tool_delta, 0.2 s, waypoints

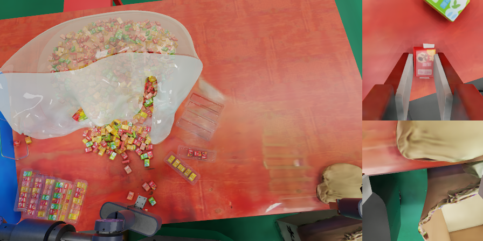R 426 746 -29, 0 100 2, 100 0 -4, 90. L -182 836 -58, 0 100 0, 95 0 -30, 17. Camera 853, -6 95 30, 100 7 0

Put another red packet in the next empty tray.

R499499502500500500500 L501500488500500500493
